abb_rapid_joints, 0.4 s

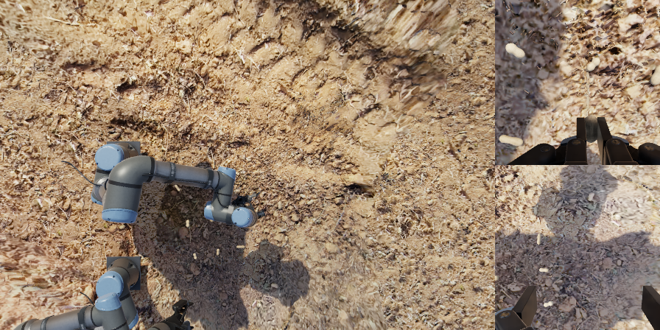R joints -72 -55 -112 -76 83 16, 379 -329 456, 47 3 -88, 1 -100 -2, 87. L joints -101 -115 -96 -47 84 -124, 628 0 151, 18 -14 -97, 92 39 11, 12. Camera 562 250 1991, 2 0 -100, 100 0 2
T_ROB_R: MoveAbsJ [-71.5,-55.0,-111.8,-76.2,82.9,15.9], vmax, fine, tool0;
T_ROB_R: g_MoveTo 87.1;
T_ROB_L: MoveAbsJ [-100.8,-115.4,-96.0,-47.2,84.2,-124.2], vmax, fine, tool0;
T_ROB_L: g_MoveTo 11.9;

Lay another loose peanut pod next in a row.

T_ROB_R: g_MoveTo 87.2;
T_ROB_L: MoveAbsJ [-101.3,-135.0,-69.7,-50.1,82.2,-128.4], vmax, fine, tool0;
T_ROB_L: g_MoveTo 12.3;
